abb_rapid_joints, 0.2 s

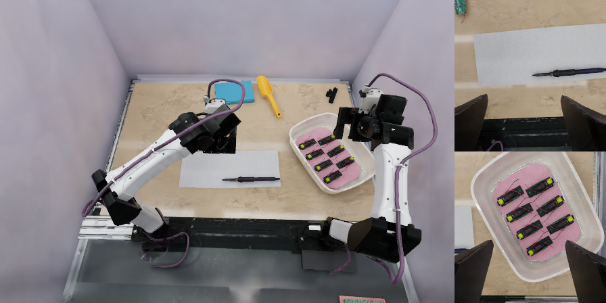R joints -14 71 77 -52 -11 -8, 313 -349 264, 69 2 -72, 0 -100 -3, 88. L joints -52 86 97 -75 -28 -44, 239 100 272, 59 -1 -81, -1 -100 0, 88. Camera -163 24 977, 47 4 -88, 5 -100 -2
T_ROB_R: MoveAbsJ [-13.8,70.9,76.8,-52.0,-10.9,-8.4], vmax, fine, tool0;
T_ROB_R: g_MoveTo 88.2;
T_ROB_L: MoveAbsJ [-51.7,85.6,96.8,-75.5,-27.6,-44.3], vmax, fine, tool0;
T_ROB_L: g_MoveTo 88.2;

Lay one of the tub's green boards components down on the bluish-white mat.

T_ROB_R: MoveAbsJ [-18.6,74.5,80.2,-57.7,-13.0,-15.0], vmax, fine, tool0;
T_ROB_L: MoveAbsJ [-52.4,86.1,98.8,-78.5,-29.6,-46.5], vmax, fine, tool0;
